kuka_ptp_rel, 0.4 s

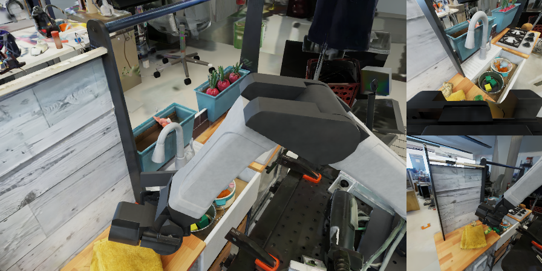R joints 35 143 85 -16 55 74, 441 170 208, 60 -57 -56, -72 -70 -6, 52. Camera 132 436 777, 47 -63 -61, -80 -60 0

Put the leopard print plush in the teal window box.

PTP_REL {A1 2.46, A2 13.49, A3 22.69, A4 -7.82, A5 5.03, A6 -4.18}
GRIP(57.2)
